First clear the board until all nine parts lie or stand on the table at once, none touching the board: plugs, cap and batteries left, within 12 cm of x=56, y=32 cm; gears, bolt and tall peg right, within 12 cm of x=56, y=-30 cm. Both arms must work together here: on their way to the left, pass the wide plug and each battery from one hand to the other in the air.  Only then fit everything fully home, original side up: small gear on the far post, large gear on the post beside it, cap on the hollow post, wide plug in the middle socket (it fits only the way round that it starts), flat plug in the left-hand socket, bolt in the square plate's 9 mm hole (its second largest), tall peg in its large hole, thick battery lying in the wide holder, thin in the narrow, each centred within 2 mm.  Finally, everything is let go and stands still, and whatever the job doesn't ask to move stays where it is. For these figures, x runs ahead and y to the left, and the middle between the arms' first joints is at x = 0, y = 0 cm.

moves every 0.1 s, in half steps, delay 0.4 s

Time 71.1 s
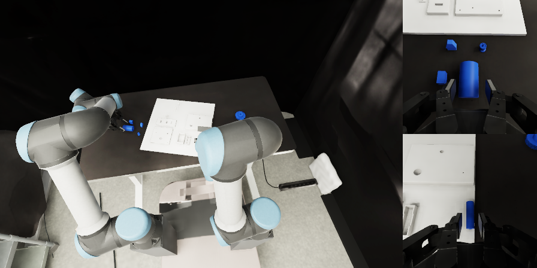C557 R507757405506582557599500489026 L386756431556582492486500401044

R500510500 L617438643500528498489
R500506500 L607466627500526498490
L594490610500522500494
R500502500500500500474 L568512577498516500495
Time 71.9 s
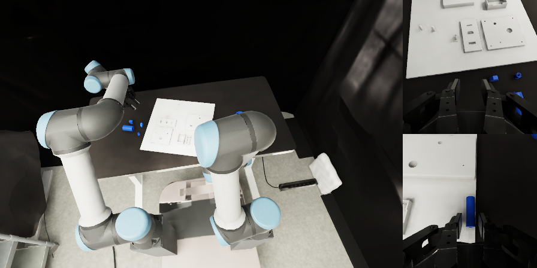C557 R507761405506582557599500490026 L405740456555582483469500405032

R500498500500500500487 L508512505
R500498500500500500487 L506508504
R500498500500500500487 L506506504
L504506502
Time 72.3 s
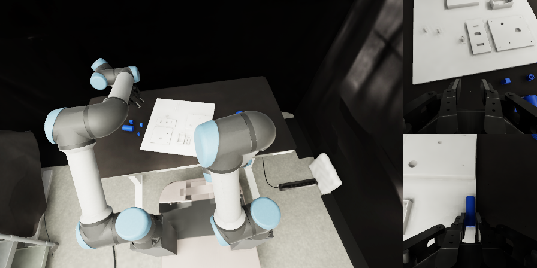C557 R507761405506582557599500490014 L409743460554582481467500406030

L504504502
L504502502
hold
hold
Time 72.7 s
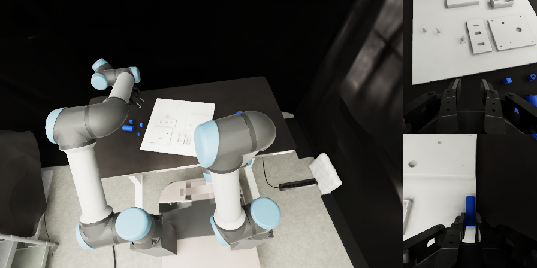C557 R507761405506582557599500490014 L409743461554582480466499406030

hold
hold
hold
R500488500 L510500495
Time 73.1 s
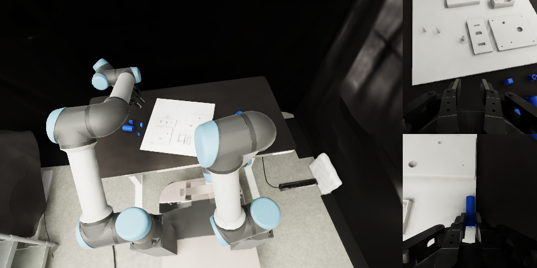C557 R507761405506582557599500490014 L410744461554582480466499406030

R500476500 L523502490
R485448513500488500490 L562504477
R470426524500476500490 L595504463
R436418553500446500490 L636506448
R404418579500420500490 L665506439
R376426601500398500490 L663506438
R359434615502384500490 L651504441
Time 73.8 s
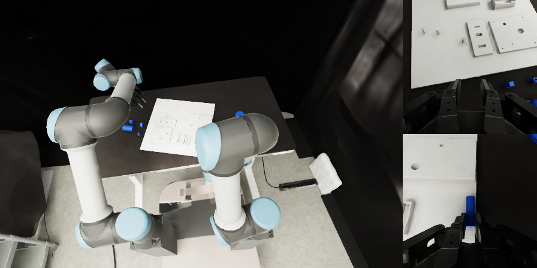C557 R506757406504582557600500492014 L414745459554582480466499406030

R348440623502376502490 L618502451
R344444626502372502490 L589500463
R346454624502372502490 L560498473
R348460623502372502490 L540498481
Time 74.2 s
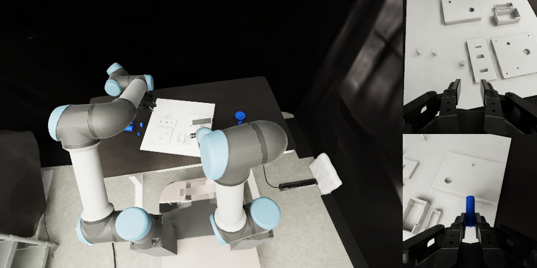C557 R494748415485583554597500526014 L433746453554582480466499406030

R368484604502390502490 L523496488
R389506588500406502490 L513496493
R423524562500434502490 L506496494
R451534540500458500490 L504496496
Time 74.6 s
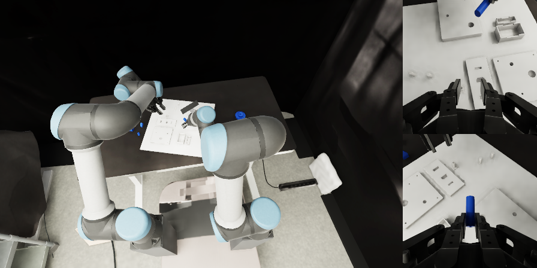C557 R475742430459583539569500572014 L443747449554582480466499406030

R472534522500476500490 L502494496
R485530511500488500490 L502494498
R492522503 L500496498
R494516502
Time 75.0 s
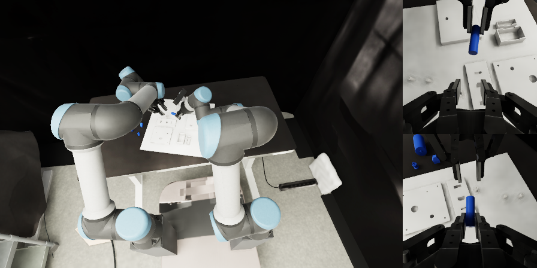C557 R463742440447582522539500592014 L445747448554582480466499406030

R496510500
R496506500
R496506500
R496504500
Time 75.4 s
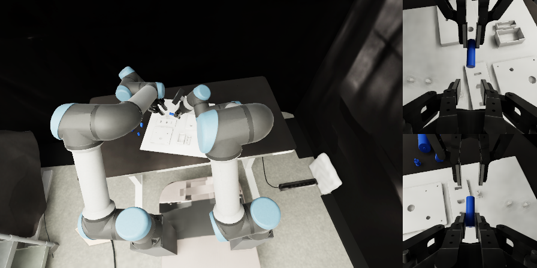C557 R462745442446582520535500594014 L445746448554582480466499406030

R498504502
hold
hold
hold
hold
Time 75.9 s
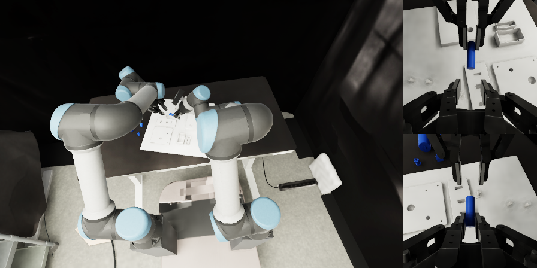C557 R461746442446582519534500594014 L445746448554582480466500406030

hold
L510502497
L521502494500502500500
L537502487
L550500482
L552498482
L550498482
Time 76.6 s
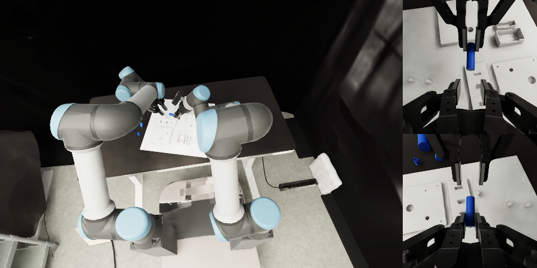C557 R461746442446582519534500594014 L445746448554582480466499406030

L539498487
L531498490
L521498494
L512498495
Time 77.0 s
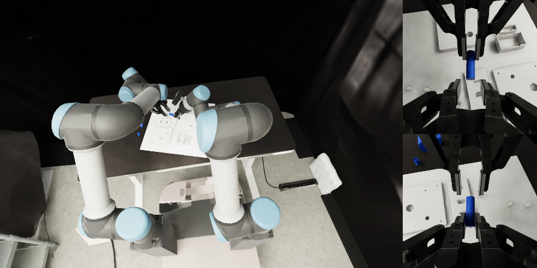C557 R461746442446582519534500594014 L450747446554582480465499406030

L508496497
L506496498
L504496498502500500470
L502496498500500500470
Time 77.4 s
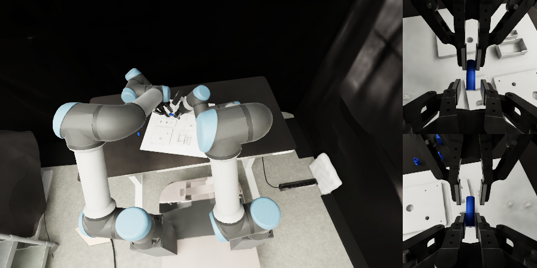C557 R461746442446582519534500594014 L454747445554582480465499406030

L500498500500500500470
L500498500
L500500500500500500478
L500500500500500500487
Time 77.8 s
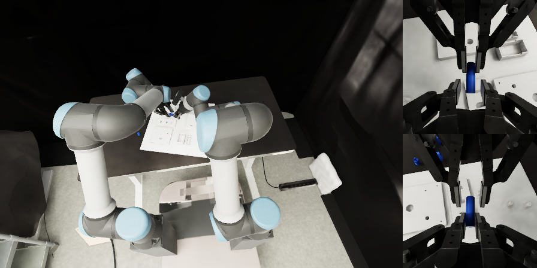C557 R461746442446582519534500594014 L454747445554582480465500406030

L500500500500500500487
L500500500500500500487
R500500498500500500514
R500500498500500500514
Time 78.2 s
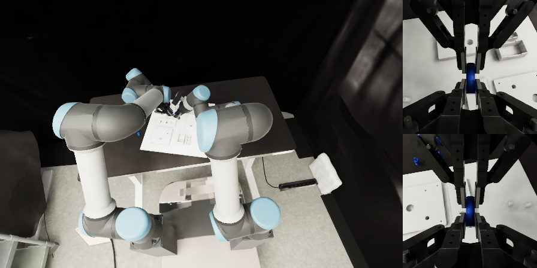C557 R461746442446582519534500594014 L454746445554582480465500406013

R500500500500500500514
R498500500500500500514
R498500500500500500511
hold
hold
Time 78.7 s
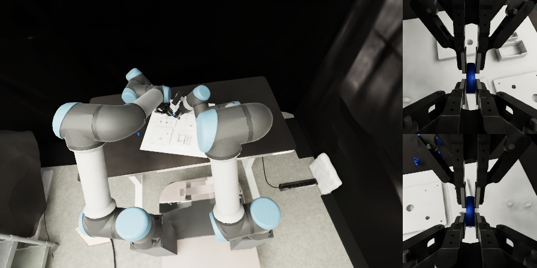C557 R461746442446582519534500594017 L454746445554582480465500406013

hold
R510498497 L488498505
R523496492 L475498510
R551494488498504498500 L461486515
R575492484496508498500 L448478518
R615500495487528493500 L449454514
R646508507479546488500 L453434506
